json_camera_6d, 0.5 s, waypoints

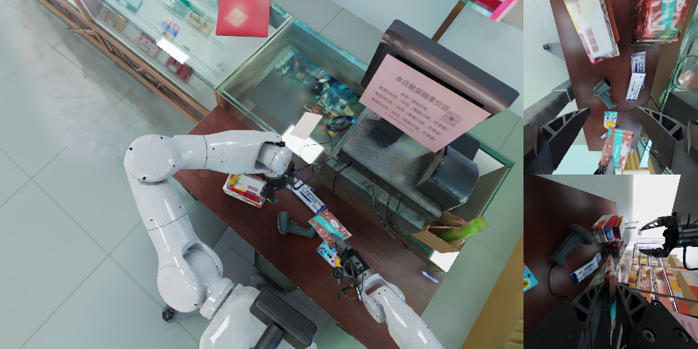R 250 212 1049, -46 -64 61, -19 -60 -78, 14. L 71 57 1057, 18 45 87, 64 -73 24, 82. Camera 1276, 0 -30 -95
{"right": {"position": [0.250, 0.212, 1.049], "rotation": [-0.865, 0.477, -0.156, -0.189, -0.599, -0.778], "gripper": 0.014}, "left": {"position": [0.071, 0.057, 1.057], "rotation": [-0.745, -0.516, 0.423, 0.642, -0.726, 0.245], "gripper": 0.082}}

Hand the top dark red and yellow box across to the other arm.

{"right": {"position": [0.395, 0.352, 1.054], "rotation": [-0.992, 0.117, -0.046, -0.051, -0.709, -0.704], "gripper": 0.000}, "left": {"position": [-0.030, 0.020, 1.090], "rotation": [-0.894, -0.403, 0.197, 0.445, -0.852, 0.276], "gripper": 0.082}}
